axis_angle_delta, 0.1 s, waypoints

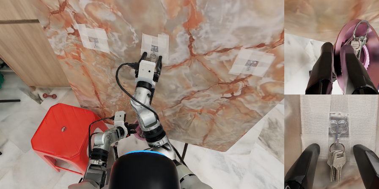R 451 -14 454, 97 -21 13, -21 -98 2, 42. L 344 53 95, 57 -49 -66, -9 -84 54, 8. Camera 1 -4 934, 53 3 -85, 5 -100 -1

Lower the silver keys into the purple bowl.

right position: 0.2 -0.2 0.0; rotation: 0.31 -0.10 0.94 1.0; gripper: 0.0
left position: 0.0 0.0 0.0; rotation: -0.03 -0.62 0.79 0.5; gripper: 0.0
